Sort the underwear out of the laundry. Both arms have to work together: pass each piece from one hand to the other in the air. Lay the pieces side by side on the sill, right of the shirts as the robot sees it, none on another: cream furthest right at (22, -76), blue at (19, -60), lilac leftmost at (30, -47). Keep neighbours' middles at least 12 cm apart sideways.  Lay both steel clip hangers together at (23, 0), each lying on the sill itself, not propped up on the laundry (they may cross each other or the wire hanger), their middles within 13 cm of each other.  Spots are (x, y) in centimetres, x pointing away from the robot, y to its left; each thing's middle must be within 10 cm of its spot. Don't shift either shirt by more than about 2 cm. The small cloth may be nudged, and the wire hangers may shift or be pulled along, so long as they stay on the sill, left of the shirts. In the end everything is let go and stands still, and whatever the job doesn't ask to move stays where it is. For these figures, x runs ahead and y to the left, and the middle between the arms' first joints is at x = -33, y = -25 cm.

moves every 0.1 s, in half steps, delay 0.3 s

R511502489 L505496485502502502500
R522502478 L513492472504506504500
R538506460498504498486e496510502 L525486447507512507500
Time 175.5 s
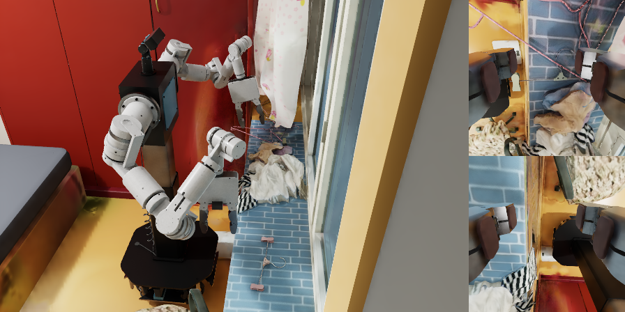C535 R486797551500600502400500507101e449738498 L529799767524597498597476493102e483753815

R552510444496506498486e496512504 L531480428511514509500
R562512437498506498488 L537474412513516511500
R569512426498506498491 L540474403513520513500
R570512420496508498490 L540474401513520513500e566428403
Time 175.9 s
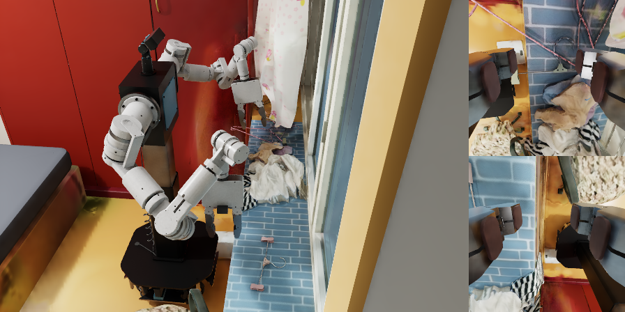C535 R494799543501600500400501509086e448738497 L532797756518598501597483485102e492749804

R570512422496508496489e509500505 L540476401513518513500e556422400
R570512422496506496487e513504511 L542484405516522514494
R571514428498506498489 L542492403514524517494
R565512433498506498492 L541504411512524517494
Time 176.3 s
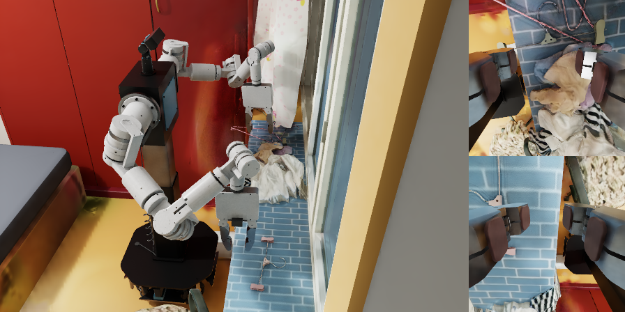C535 R510801525503600497401504514061e448736496 L540793735507599509595496470102e506736781

R558508438498506498494 L538516422512526517490
R542506455 L528514443511520513500
R527502471e518506516 L520508460509512509500
R513500487e512512515 L512502481504506504500
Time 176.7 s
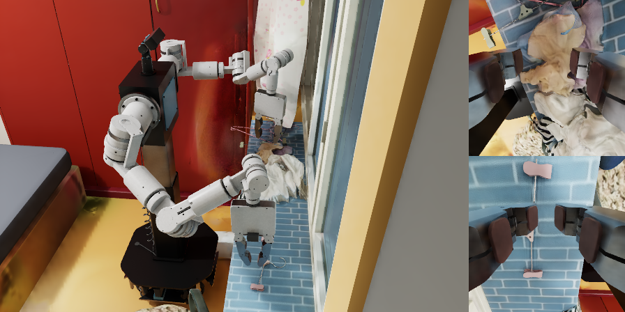C535 R523805511504600495402505517037e451735498 L548795715496598517586512451085e511723759

R506498503 L506496499
L505496506
L504496504
L504496504
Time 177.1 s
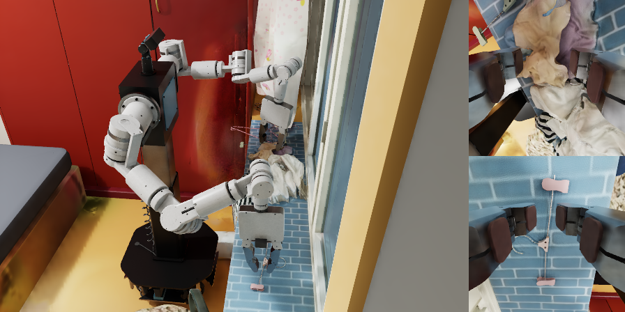C535 R527805507505600495402506518039e453735499 L550797709492598520582518446086e510716746

L504498504
hold
hold
hold
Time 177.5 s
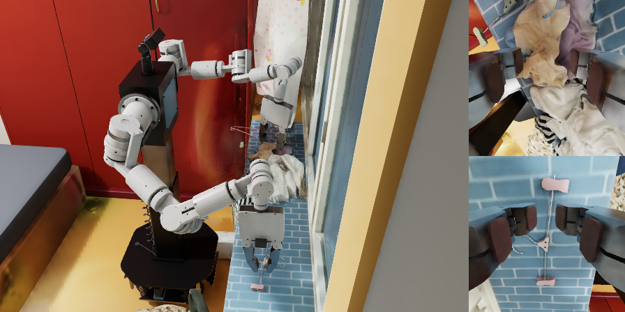C535 R527805507505600495402506518040e453735499 L551796709493598521583517446086e510716746

hold
R494516499498504500500 L500512502
R487532495498508500500 L499526506
R488536497500506500495 L497534508
R492536499500502500495 L499538510
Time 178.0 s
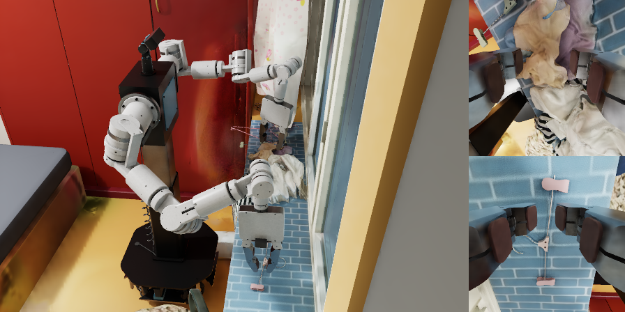C535 R527806508505600495402505518039e453736499 L551796709493598521583517446086e510717747

R496534498e491530509 L499534508
R498532500e493530511 L497530508
R501518506 L498518504
R498506502 L500506502
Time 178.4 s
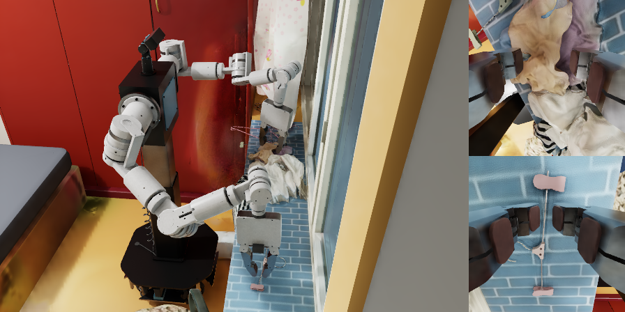C535 R525814506505600493403506522027e450740499 L551804711493598521583517446086e510721749

hold
hold
hold
R500502500
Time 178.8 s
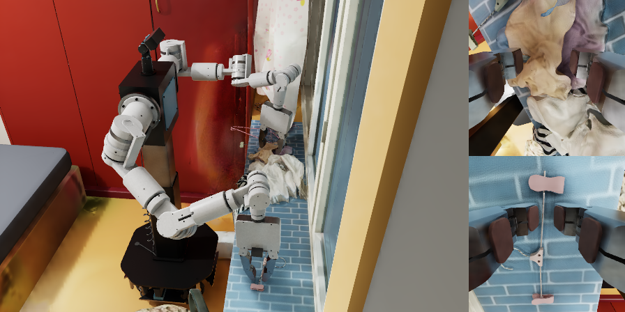C535 R525816507504600494402505521030e449743500 L551806712493598521583517447086e509723750

R500504500
hold
R500504500
R500504500
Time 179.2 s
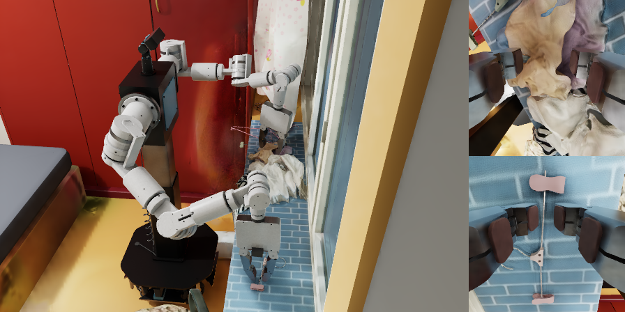C535 R525816507504600494402505521034e449743500 L551806712493598521583517447086e509723750

R500504500
Re501514510
R500504500e501516512
R500504504
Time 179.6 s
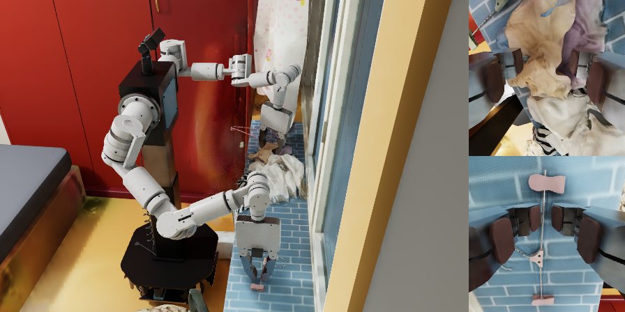C535 R525817507504600494402505521033e449743501 L551806712493598521583517447086e509723750

R500504500
R500506500
R500504500
R500504500
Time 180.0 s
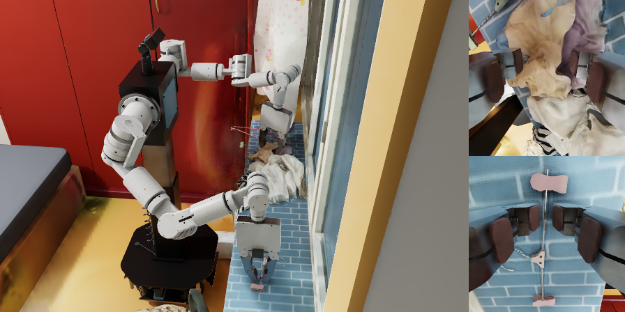C535 R525818507505600494402506521028e450745502 L551806712493598521583517447086e509723750

R500504502
Re501512508
R500504500e501514510
R500506502
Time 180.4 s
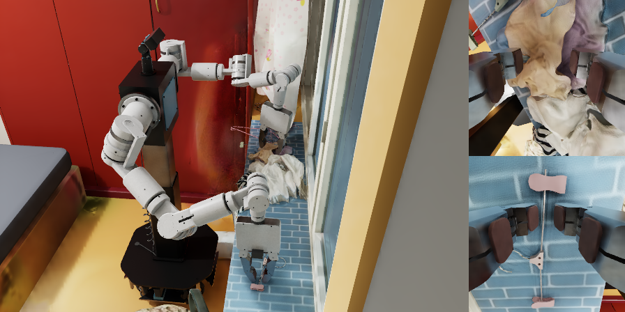C535 R525819507504600494402505521031e450745502 L551806712493598521583517447086e509723750

R500504502
R500504500
R500506500
R500500500
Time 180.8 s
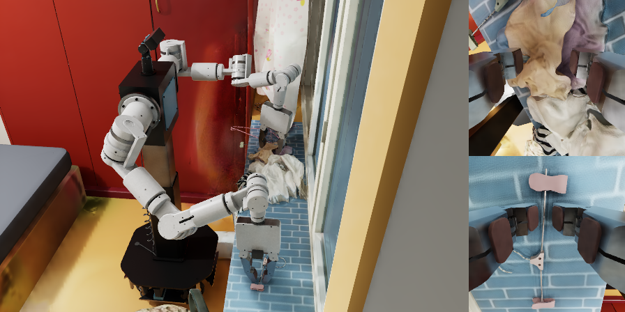C535 R525819507505600494402506521032e450747503 L551806712493598521583517447086e509723750

hold
R500500500
R500498500
R500496500
hold
L500502500
L500504500
hold
L498504502
L500506502
L500506500
L500504500
L500504500
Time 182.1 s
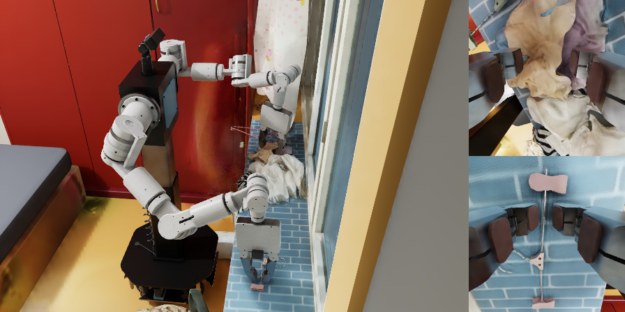C535 R525819507505600494402506521032e450747503 L551807712493598521583517446086e509724750

L498504500
L500504502
L500506502
L498506500
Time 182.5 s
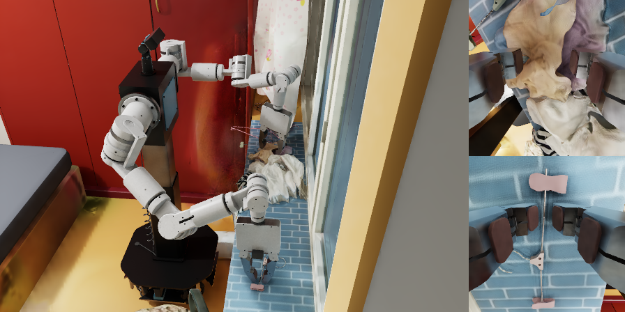C535 R525819507505600494402506521032e450747503 L551808712493598521583517447086e509725750

L498506500
L500506502
L500504502
hold
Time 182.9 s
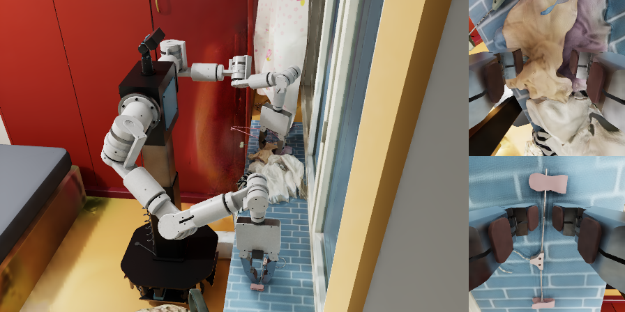C535 R525819507505600494402506521032e450747503 L550809712493598521583517446086e509725751

L500504500
L500506500
L500506502
L500504502
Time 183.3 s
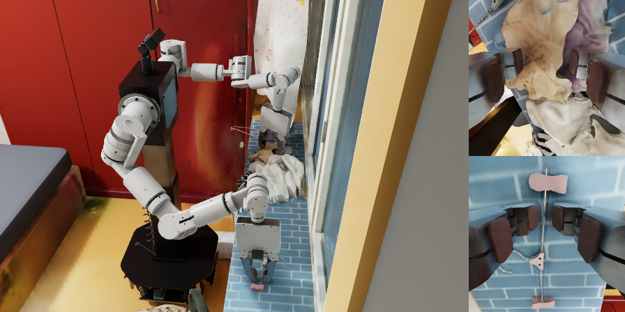C535 R525819507505600494402506521032e450747503 L550809712493598521583517447086e509726751

L498506502
L498506500
L500506500
hold
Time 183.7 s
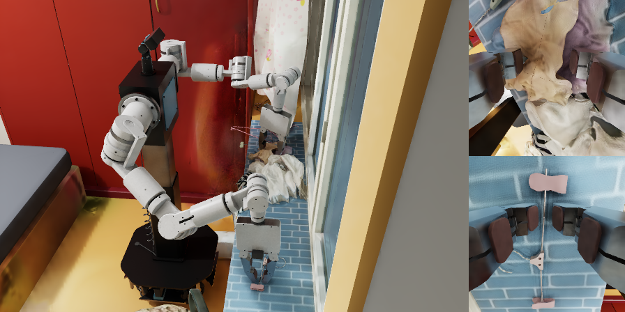C535 R525819507505600494402506521032e450747503 L550810713493598521583517446086e509726751

L500502502
L500500500
L500500500
L500500500
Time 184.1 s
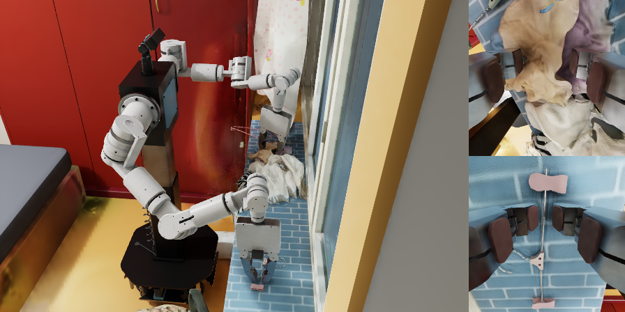C535 R525819507505600494402506521032e450747503 L550811713493598521583517446086e509727751

hold
L500500502500500500476
L500502502500500500476
L500504500500500500486
L500504500500500500480
L500502502500500500505
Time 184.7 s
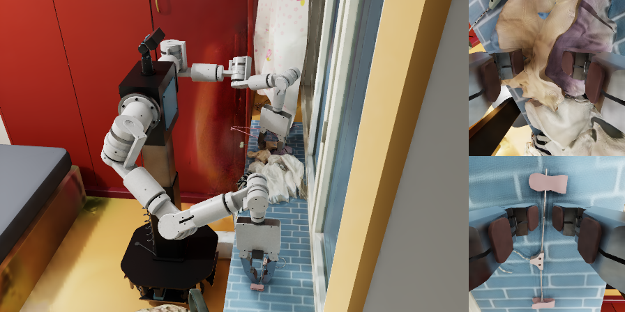C535 R525819507505600494402506521032e450747503 L551811713493598521583517446062e509727751

L500504502500500500483
L500504500500500500486
L498506502500500500507
hold
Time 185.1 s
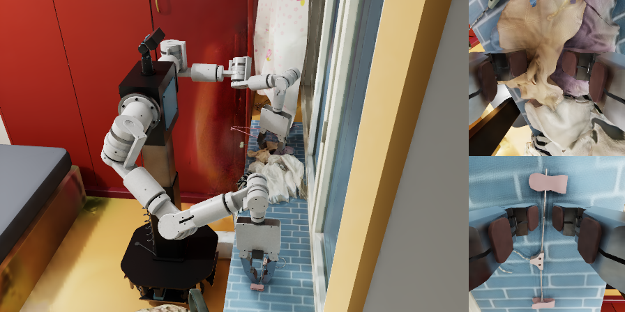C535 R525819507505600494402506521032e450747503 L551812713494598521583517446018e509727751

L501512510502500500489e498512502
L501516510502500500488e496514504
L498510502
L500506502
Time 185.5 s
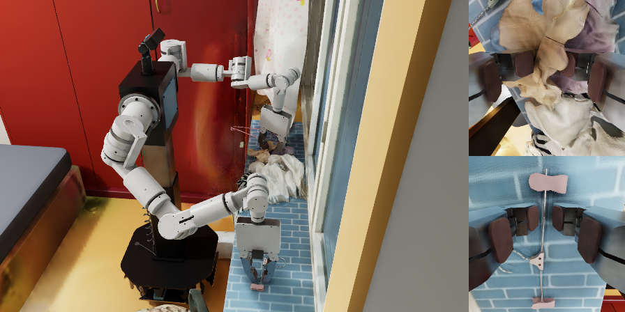C535 R525819507505600494402506521032e450747503 L550812713493598521583517446009e509727751

hold
hold
L500502500
hold
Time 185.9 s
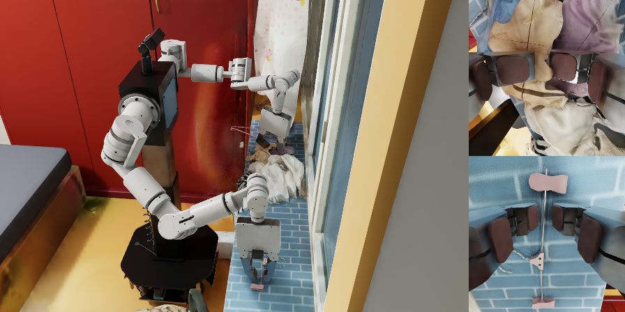C535 R525819507505600494402506521032e450747503 L550813713493598521583517446004e509729752

L500504502
L500504502
L498504500
L500500500
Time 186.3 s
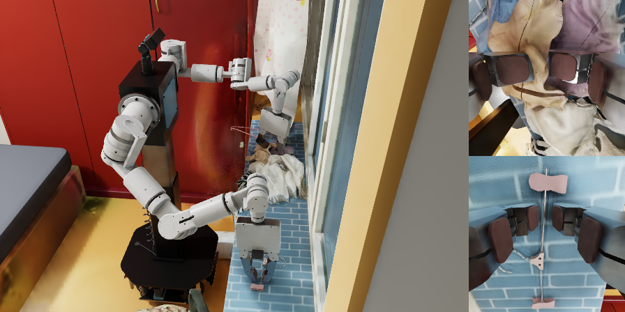C535 R525819507505600494402506521032e450747503 L550814714493598521583517447004e508729752

L500500500
hold
hold
hold
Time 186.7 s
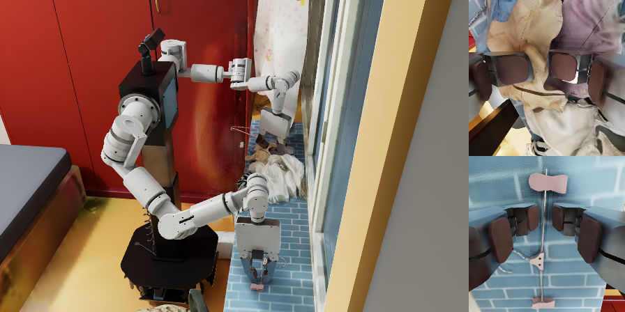C535 R525819507505600494402506521032e450747503 L550814714493598521583517446004e509729752

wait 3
R496498484 L498480502
R493496471 L496460502
R487498457 L498444502
R485500451 L498434500
R476498440 L498418498
R469498433500504500500 L496402496
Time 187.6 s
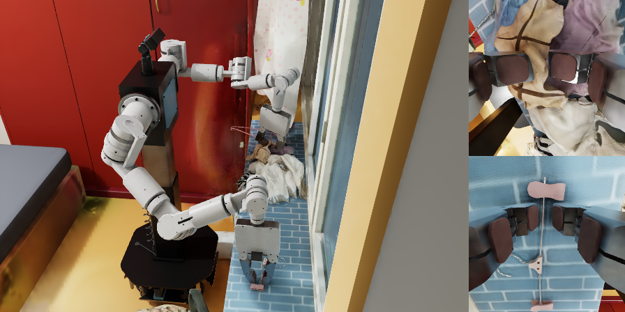C535 R524819502504600494402505521032e448746501 L549807715493597522583518447004e509725752

R466500429 L495392492
R464502429500504500500 L497388488
R464500429 L495394468496498498500
R464500429 L493400452494496497500
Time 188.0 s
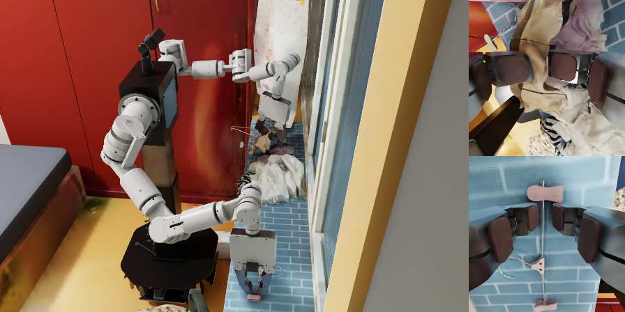C535 R518818488504600494403506522032e441744495 L548787714493597522583518447004e511713749

R464500429500504500500 L491420435479486490500
R464500429 L489436419464478484500
R468500429500504498500 L488452409460478484500
R468498429 L487464399462478486500
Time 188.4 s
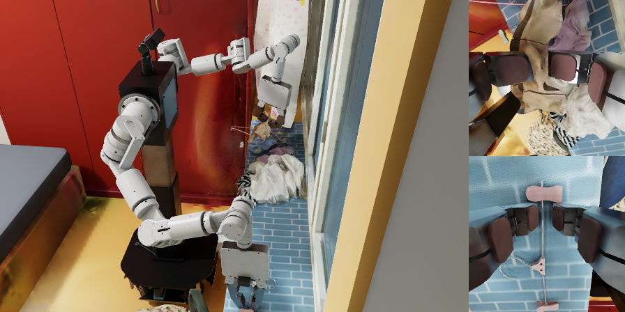C535 R511818473504600494403506525032e434742490 L547766704496599513586510451004e511702746

R470498429500498500500 L488470403465478488500
R475500430500496502500 L488472409467480487500
R481500434500490502500 L491480433477486490500
R485498435500486500500 L493488454485492494500
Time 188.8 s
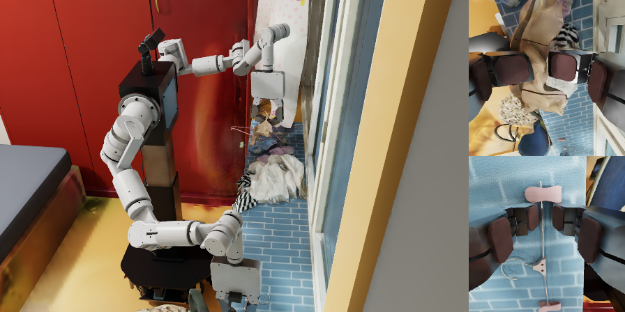C535 R504819458505600494403506525032e428740486 L544757683507599485594488468004e511707750

R500500500500500500500 L500500500500500500500
R500500500500500500500 L500500500500500500500
R501500472498492498500 L499494488
R494500458496494498500 L500498496
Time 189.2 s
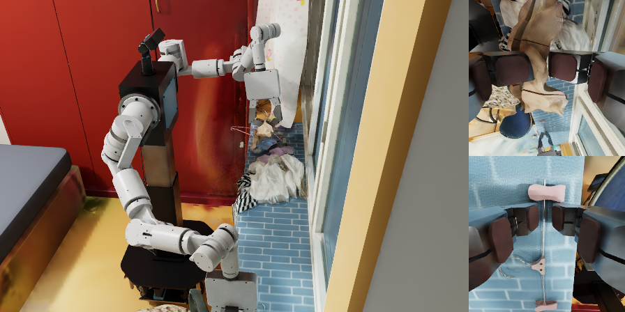C535 R502818450505600495403506522031e427737485 L542755674513596475595481475004e511713750

R495498492e496500498
hold
hold
hold
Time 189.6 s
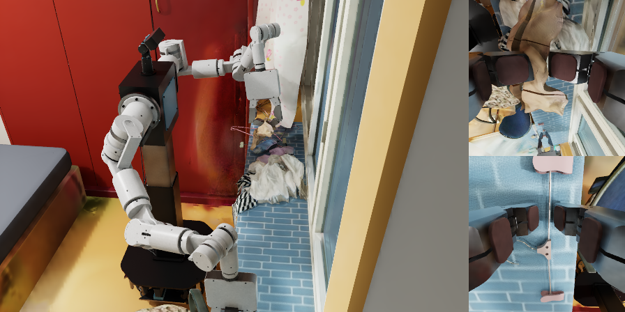C535 R503818448506600494402507518034e427736485 L543754673514595474595480477004e511713750

hold
hold
hold
hold
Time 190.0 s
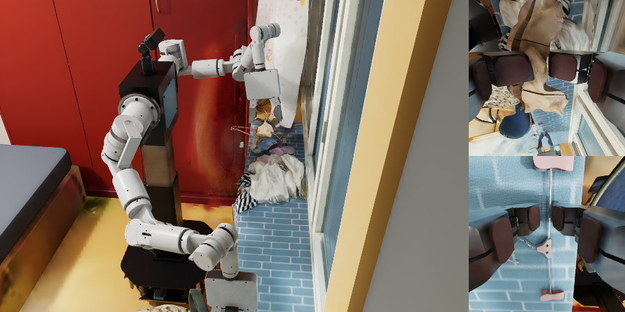C535 R502818448506600494402506518028e427736485 L543754673514595474595480477004e511713750

hold
hold
hold
hold
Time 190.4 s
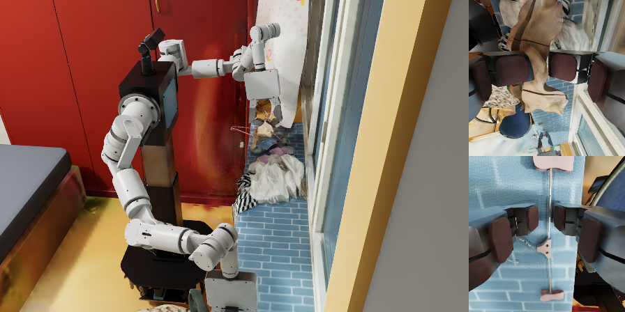C535 R502818448506600494402506518033e427736485 L543754673514595474595480477004e511713750

hold
hold
hold
hold
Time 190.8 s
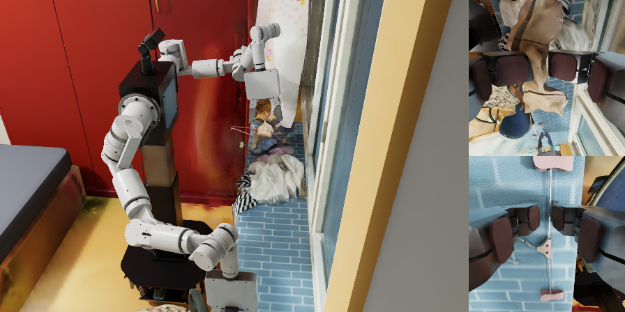C535 R502818448505600494402506518033e427736485 L543754673514595474595480477004e511713750

hold
hold
hold
hold
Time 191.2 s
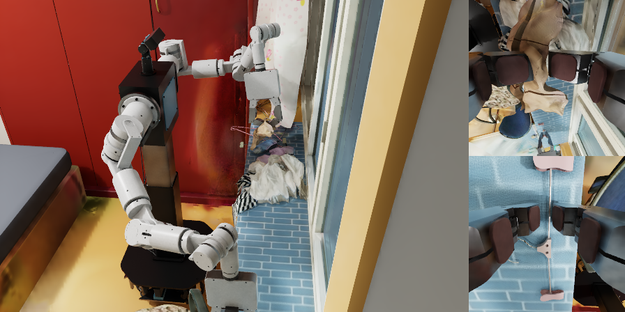C535 R502818448505600494402506518028e427736485 L543754673514595474595480477004e511713750

hold
hold
hold
hold
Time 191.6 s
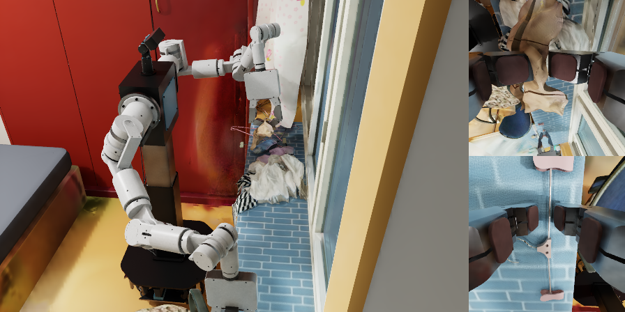C535 R502818448505600494402506518033e427736485 L543754673514595474595480477004e511713750

hold
hold
hold
hold
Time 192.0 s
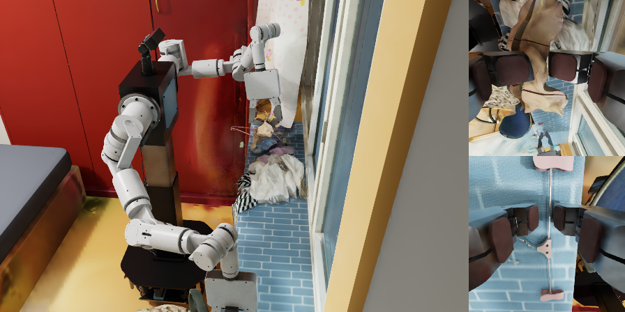C535 R502818448505600494402506518034e427736485 L543754673514595474595480477004e511713750

hold
hold
hold
hold
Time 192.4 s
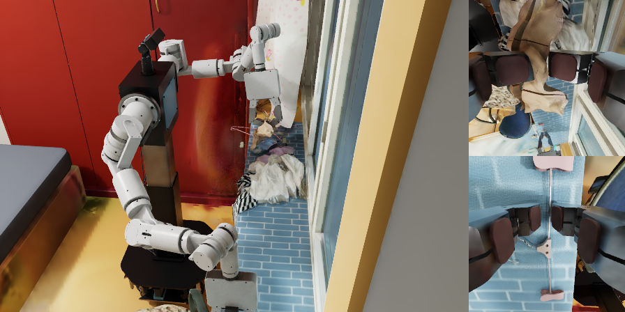C535 R502818448505600494402506518033e427736485 L543754673514595474595480477004e511713750

hold
hold
hold
hold
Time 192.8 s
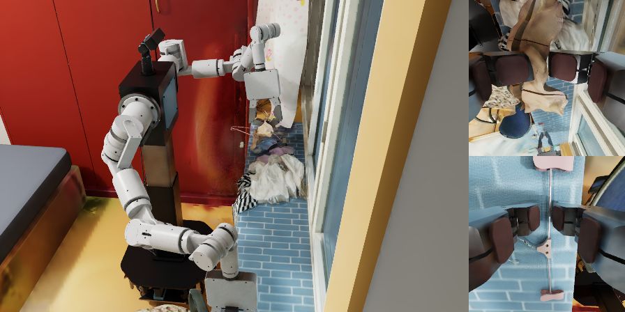C535 R502818448505600494402506518028e427736485 L543754673514595474595480477004e511713750

hold
hold
hold
hold
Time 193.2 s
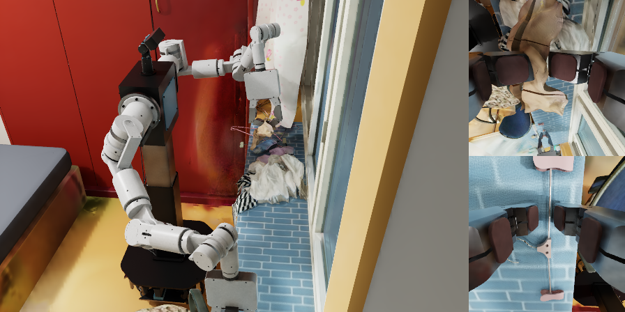C535 R502818448505600494402506518033e427736485 L543754673514595474595480477004e511713750

hold
hold
hold
hold
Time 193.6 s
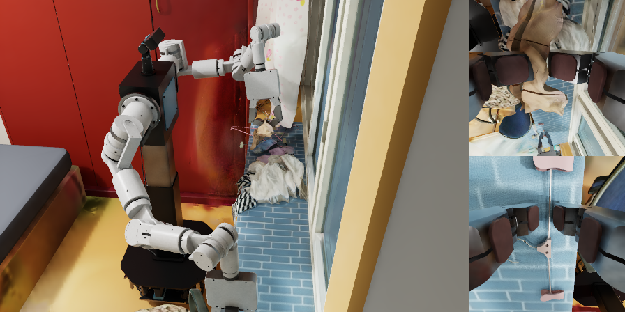C535 R502818448505600494402506518034e427736485 L543754673514595474595480477004e511713750

hold
hold
hold
hold
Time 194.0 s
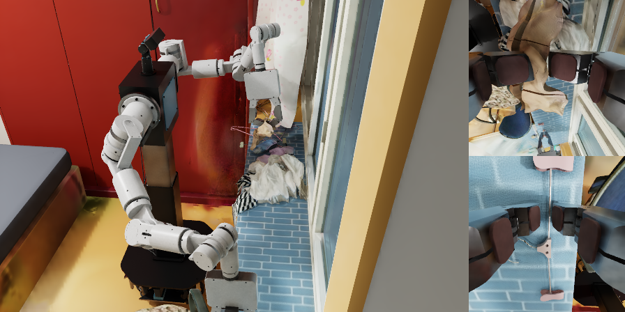C535 R502818448505600494402506518028e427736485 L543754673514595474595480477004e511713750

hold
hold
hold
hold
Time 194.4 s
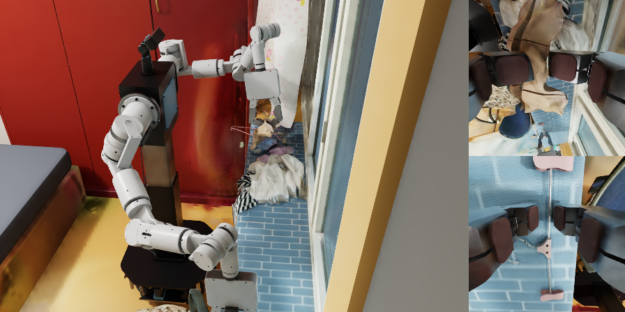C535 R502818448505600494402506518030e427736485 L543754673514595474595480477004e511713750

hold
hold
R500480502
R500458504500500500505
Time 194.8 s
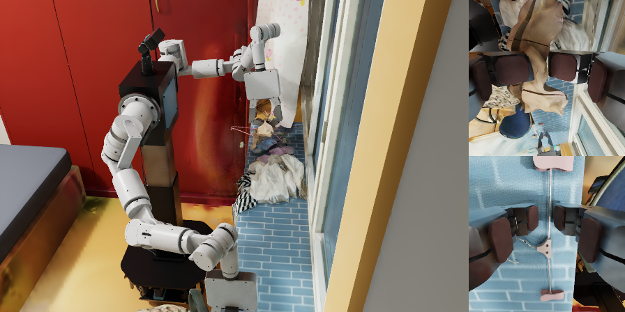C535 R502818448505600494402506518034e427736485 L543754673514595474595480477004e511713750

R508448517500494496513
R513446531501488494507
R520446560505474487500
R527448588508462481500
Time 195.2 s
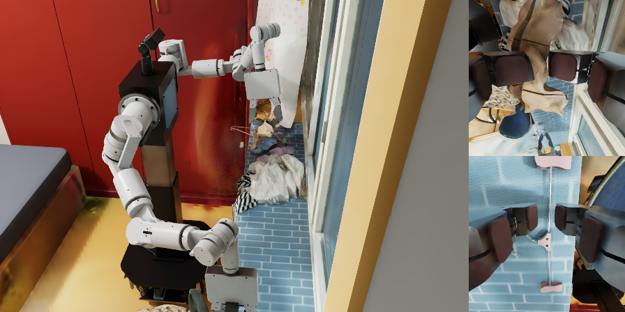C535 R503812451506600495401507516042e428735484 L543754673514595474595480477004e511713750

R524454598508462481500
R521458602508462481500
R519464605508464483500
R515466605510466483500
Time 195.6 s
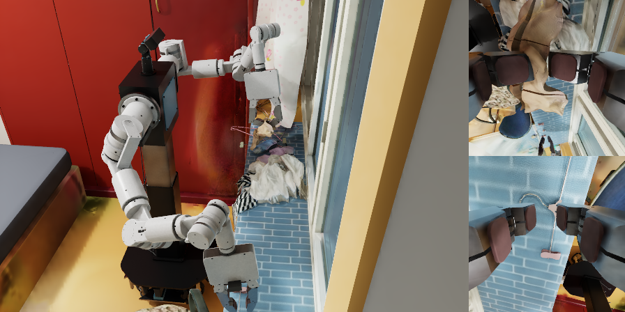C535 R509800469519598503402519494041e424737484 L543754673514595474595480477004e511713750

R517466609510466483500
R515468607508466483500
R517466609508466483500
R519464609510468483500
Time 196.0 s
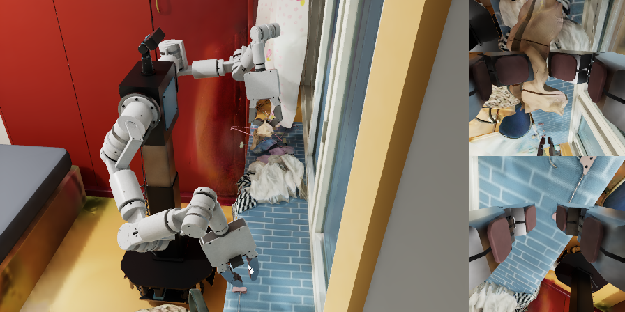C535 R512792492529594516410533471041e421741484 L543754673514595474595480477004e511713750

R521462608512470479507
R523460606513472474507
R523458604515472474505
R523458604515472474506
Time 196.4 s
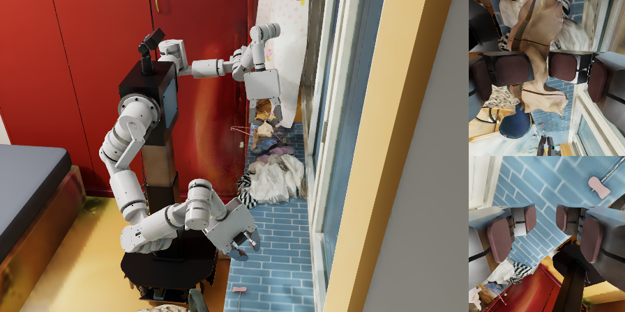C535 R516783515536588532425548454047e422746487 L543754673514595474595480477004e511713750

R525458606515474474506
R525458606515474474507
R525458606515474474506
R525458606515474474508
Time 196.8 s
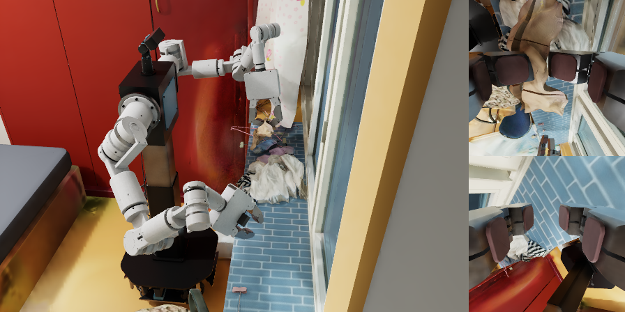C535 R522773541545573552451569447053e424755494 L543754673514595474595480477004e511713750

R523456606515472474505
R523456606515472474507
R521460608515474474505
R518462611515474474506
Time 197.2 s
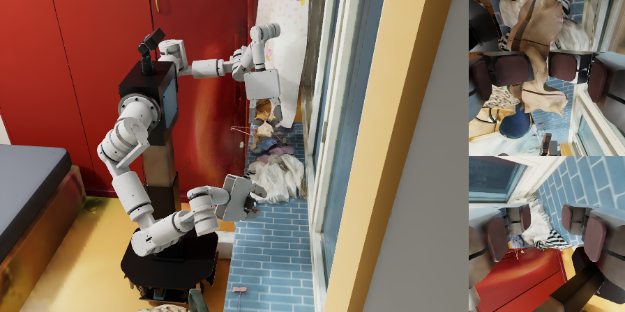C535 R527764561546559567474581447063e428763501 L543754673514595474595480477004e511713750

R510468614516482480500
R504472616516488484500
R496476617514488484500
R492478617515490486500
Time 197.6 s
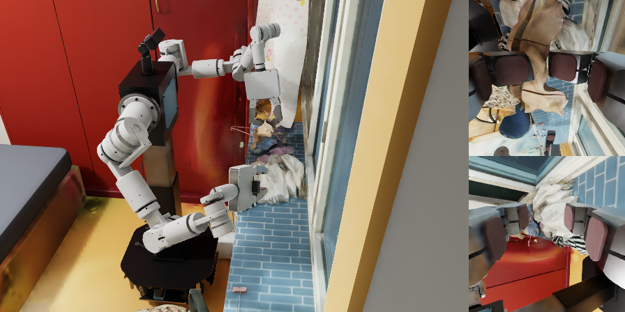C535 R531756585543542580497589455067e433771513 L543754673514595474595480477004e511713750

R492478617515490486500
R492478617514488484500
R494480611515490486500
R493482603513490489500
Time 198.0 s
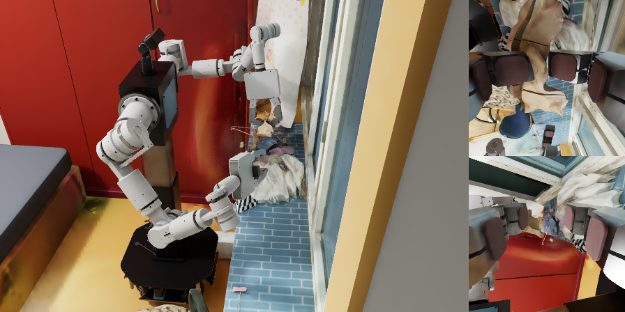C535 R531750610540527587511593466067e434779527 L543754673514595474595480477004e511713750

R494486575509492491500
R497490551507496493500
R499496524
R497498506
